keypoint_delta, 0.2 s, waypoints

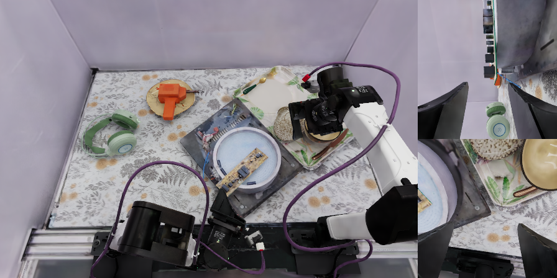R 289 667 418, -7 91 40, 99 1 16, 84. L 26 752 244, 39 3 92, 0 100 -3, 52. Camera 847, -2 86 51, 100 2 0

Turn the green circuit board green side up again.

R500500500496500499504500500 L493499498498505501494496503
